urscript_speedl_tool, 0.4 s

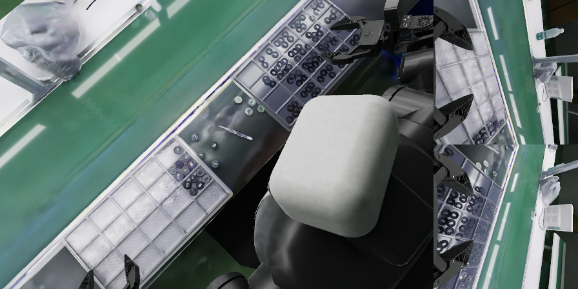R 337 766 466, -74 60 31, 38 0 93, 92. L -287 766 -177, -31 59 75, 91 -2 40, 92. Camera 921, 1 98 18, 100 -1 0

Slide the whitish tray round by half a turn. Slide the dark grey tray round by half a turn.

speedl(in_tool([-0.010, -0.040, 0.051, 0.05, -0.47, -0.41]), a=5) # right
rq_move(23) # right
speedl(in_tool([-0.031, -0.015, 0.013, -0.01, -0.31, 0.45]), a=5) # left
rq_move(23) # left
